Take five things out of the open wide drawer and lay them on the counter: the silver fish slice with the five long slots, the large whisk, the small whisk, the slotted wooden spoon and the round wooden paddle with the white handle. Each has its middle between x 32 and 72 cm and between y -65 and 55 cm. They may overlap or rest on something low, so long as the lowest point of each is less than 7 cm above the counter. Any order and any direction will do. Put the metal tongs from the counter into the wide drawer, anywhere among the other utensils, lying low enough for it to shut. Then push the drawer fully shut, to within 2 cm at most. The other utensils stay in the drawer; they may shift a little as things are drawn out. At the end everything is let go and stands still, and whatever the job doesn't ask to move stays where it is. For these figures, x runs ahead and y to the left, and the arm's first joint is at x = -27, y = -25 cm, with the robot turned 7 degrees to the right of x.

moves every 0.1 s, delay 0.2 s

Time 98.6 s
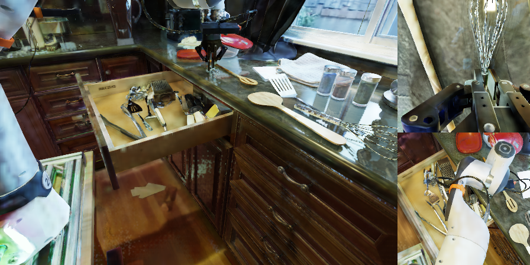C533 R509571479500600500402500480009e455477375

R499498499
R498499498
R498499498
R498499498
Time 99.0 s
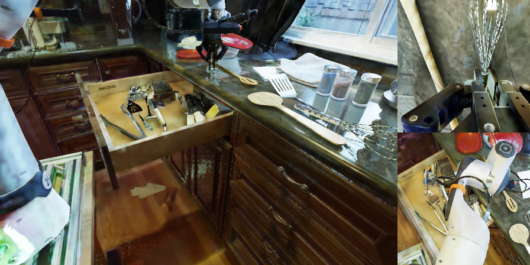C533 R510570479501600500402501481009e455477375

R498499498
R498499498
R498499498
R498499498
R498499498
R498499498
R498499498
R498499498
R499499498
hold
R500500499500500500531
R500500500500500500531
R500500500500500500530
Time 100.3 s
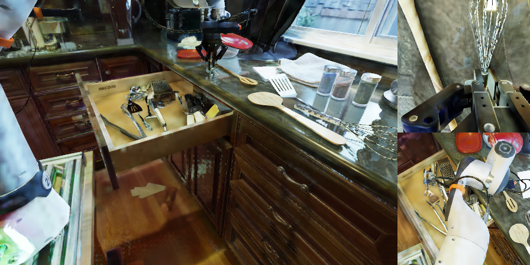C533 R509570479501600500402501481010e454477375

R501500500500500500520
R500500500500500500511
hold
R500493500500501500500
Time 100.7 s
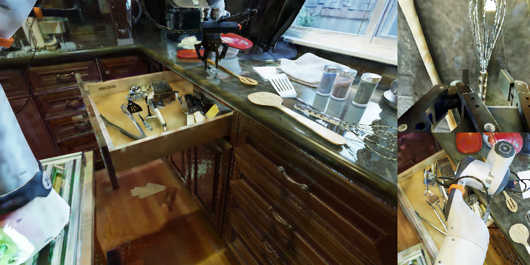C533 R509570479501600500402501481040e454477375

R499486500500503500500
R491475494501506500500
R482466488501509500500
R462472474501512500500
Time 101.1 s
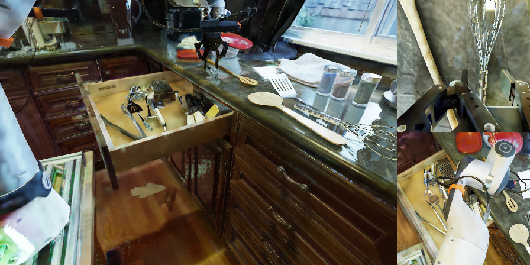C533 R509568479501600501401502483040e453474373

R445480463502515501500
R429493451503517501500
R421501441504519500500
R416505434504521500500
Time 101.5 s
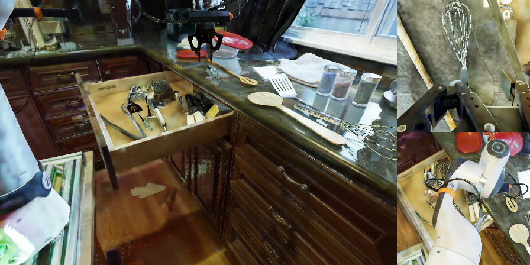C533 R498561473503600502400503497040e446463366

R413507430503522499500
R413507429503522499500
R414504433504522499500
R416501436505522498500
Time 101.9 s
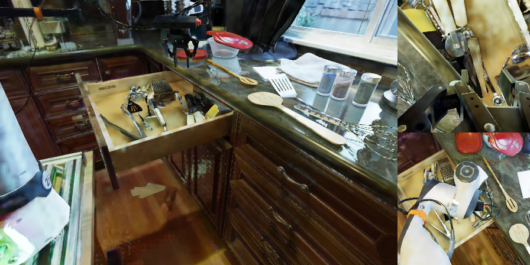C533 R474564456504600504402503518040e432449352

R418500438506522498500
R419499440506522498500
R420498442506521498500
R422497444506521497500
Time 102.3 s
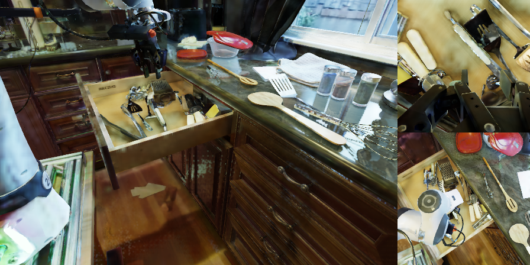C533 R449567438506600505408504539040e415441337

R423496446507521497500
R423496447507521497500
R423495448507521496500
R427504452507521496500
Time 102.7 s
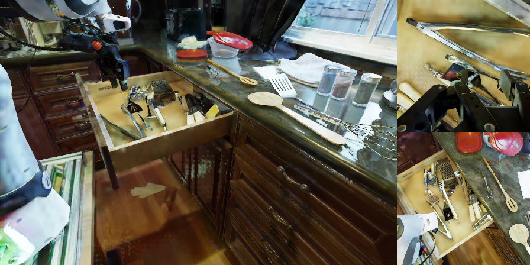C533 R425570419509599506419504558040e400440319

R430512456507521496500
R448531468507519497500
R463546482506517499500
R477551495505515501500
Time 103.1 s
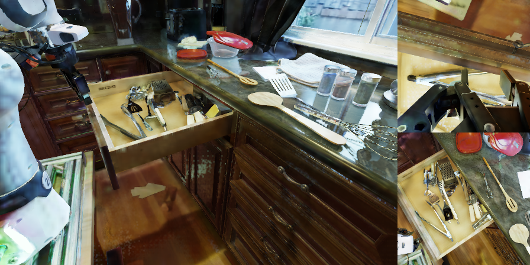C533 R404578402518598509435504576040e389444305

R482552504502513503500
R481544511500510505500
R477535515500507507500
R474522517500504508500
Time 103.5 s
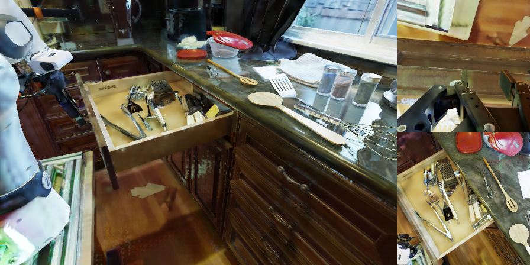C533 R406590398525596511446504584040e385444311

R472512519500501508500
R473504519500500507500
R475500520501499506500
R476498519501498505500
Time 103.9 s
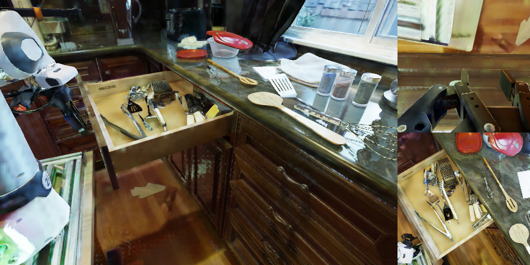C533 R405597397523597509450504586040e385443323

R477497519501498505500
R478497519501498505500
R478497519501498505500
R481497516501499504500
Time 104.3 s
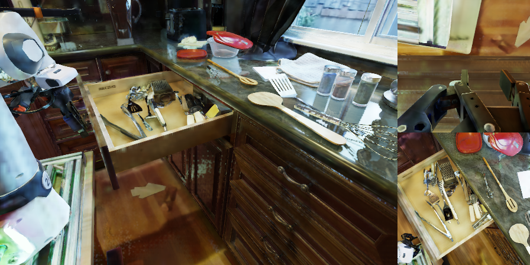C533 R404597398522597510450503586040e386443325

R487499510500499503500
R493500504
R498501500
R501500498
